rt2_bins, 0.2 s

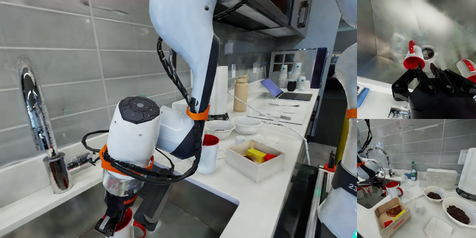R 448 323 -31, 36 9 -93, -43 90 -8, 35. Camera 92 452 354, 65 -70 -31, -74 -67 -4

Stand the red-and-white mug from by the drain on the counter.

0 128 128 128 128 128 128 150
